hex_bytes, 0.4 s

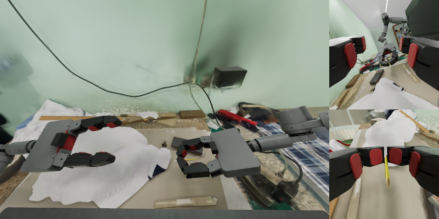R 49 474 278, -91 41 6, 9 5 99, 1. L -179 300 256, 98 -18 -3, 5 41 -91, 106. Base. Camera 597, 0 58 82, 100 0 0

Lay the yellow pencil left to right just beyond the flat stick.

800800800800800800FFF8008008008008008000017177A2843
